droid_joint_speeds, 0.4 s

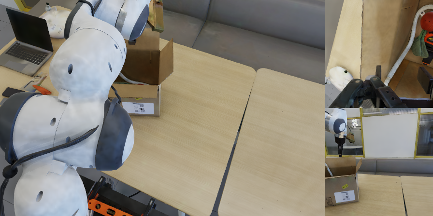R joints -10 19 26 -95 11 135 -112, 710 224 412, 31 35 -88, -79 -42 -45, 55. Camera 85 -210 1043, 48 23 -85, 42 -91 0

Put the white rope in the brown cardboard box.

done
